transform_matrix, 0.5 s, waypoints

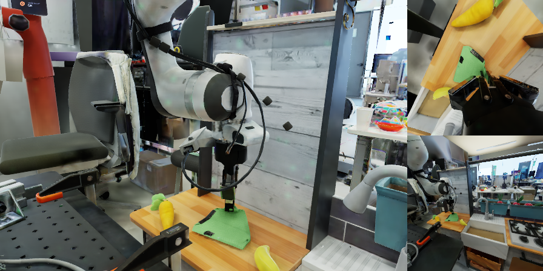R 631 60 47, 0 1 -100, 78 63 1, 9. Camera 177 -375 379, 63 73 -25, 76 -65 0
matrix: -0.629 0.777 0.004 0.631 0.777 0.629 0.006 0.060 0.002 0.007 -1.000 0.047; gripper: 0.009

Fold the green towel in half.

matrix: -0.628 0.778 0.003 0.630 0.778 0.628 0.009 0.060 0.005 0.008 -1.000 0.046; gripper: 0.028
